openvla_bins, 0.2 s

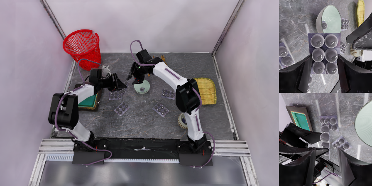R -56 -80 970, -56 19 81, 78 44 44, 46. L -110 -39 996, 78 -14 62, 59 -21 -78, 50. Camera 956, -4 -49 -87

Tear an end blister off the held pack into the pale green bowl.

128 128 128 128 128 128 136 128 128 128 128 128 128 127
